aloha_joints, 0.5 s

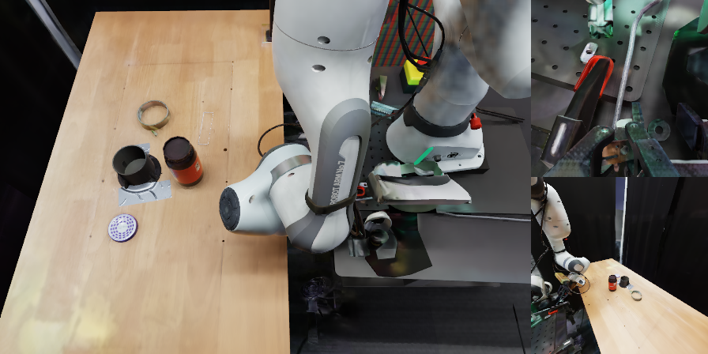R joints 19 29 17 -141 6 123 12, 162 195 5, -71 -25 -66, -34 94 1, 36. Camera 323 466 747, 4 -44 -90, -100 -7 -1
[0.331, 0.499, 0.293, -2.461, 0.100, 2.141, 0.201, 0.41]

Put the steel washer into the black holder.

[0.336, 0.528, 0.284, -2.452, 0.088, 2.171, 0.203, 0.42]
